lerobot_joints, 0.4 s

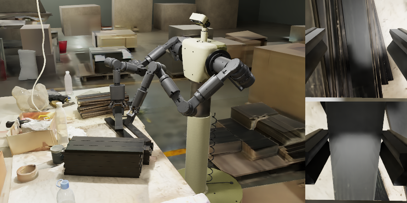R joints -33 93 67 -58 19 112 126, 509 -190 121, 0 0 -100, -97 23 0, 47. L joints -133 -102 145 -95 -8 116 -23, 535 162 206, 43 1 -90, -53 -81 -26, 60. Camera 951 1673 903, -33 -88 -34, -94 35 0
{"right_j1.pos": -33.1, "right_j2.pos": 93.0, "right_j3.pos": 66.5, "right_j4.pos": -58.0, "right_j5.pos": 19.4, "right_j6.pos": 111.9, "right_j7.pos": 126.2, "right_grip.pos": 61, "left_j1.pos": -133.2, "left_j2.pos": -102.0, "left_j3.pos": 144.9, "left_j4.pos": -95.4, "left_j5.pos": -8.3, "left_j6.pos": 115.6, "left_j7.pos": -22.9, "left_grip.pos": 78}

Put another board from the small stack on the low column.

{"right_j1.pos": -27.7, "right_j2.pos": 103.6, "right_j3.pos": 61.2, "right_j4.pos": -51.1, "right_j5.pos": 20.8, "right_j6.pos": 111.3, "right_j7.pos": 112.6, "right_grip.pos": 45, "left_j1.pos": -135.0, "left_j2.pos": -101.2, "left_j3.pos": 142.6, "left_j4.pos": -102.7, "left_j5.pos": -27.4, "left_j6.pos": 114.6, "left_j7.pos": -11.7, "left_grip.pos": 100}
